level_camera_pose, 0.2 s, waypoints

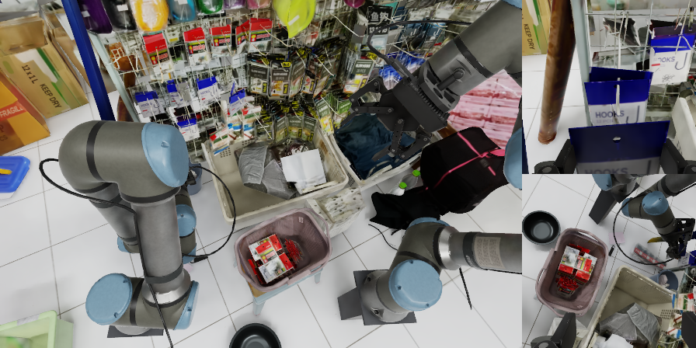R 197 443 341, -50 86 -4, -67 -36 65, 87. L -306 889 522, -33 50 80, 92 0 39, 71. Camera 1367, 1 86 51, 100 -1 0
R549611335450586496433464565087 L423722381467550580592500539071

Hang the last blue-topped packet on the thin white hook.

R549611335450586496433464565088 L423722382466550580592500539054
